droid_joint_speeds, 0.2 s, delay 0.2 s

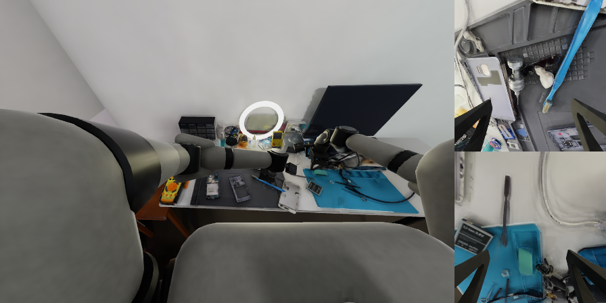R joints -28 58 -32 -94 -23 23 -76, 515 -362 84, 0 1 -100, 99 -16 -1, 89. L joints -48 0 -82 -86 -19 61 -46, 466 -131 75, 29 -10 -95, -90 29 -31, 89. Torso joints 686. Base. Camera 66 60 617, 70 0 -71, 0 -100 -1

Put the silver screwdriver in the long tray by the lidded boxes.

[0.00, 0.00, 0.00, 0.00, 0.00, 0.00, 0.00, 0.01, 0.00, 0.00, 0.00, 0.00, 0.00, 0.00, 0.00, 0.01, 0.000, 0.004, 0.000, 0.00]
